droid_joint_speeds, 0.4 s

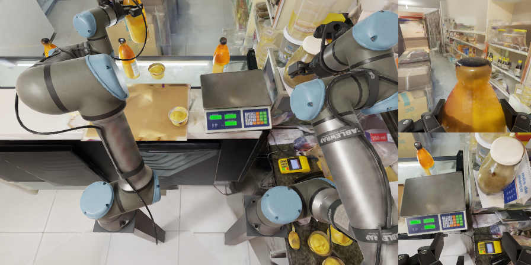R joints -74 -53 -111 -78 82 14, 371 -376 424, 50 -2 -87, -1 -100 2, 88. L joints -70 -112 -95 7 52 13, 800 276 406, 91 -34 -25, -35 -94 0, 82. Camera -170 -32 956, 51 1 -86, 2 -100 1

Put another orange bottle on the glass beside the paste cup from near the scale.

[0.00, 0.00, 0.00, 0.00, 0.00, 0.00, 0.00, -0.22, -0.26, 0.10, 0.00, -0.40, 0.22, 0.48]
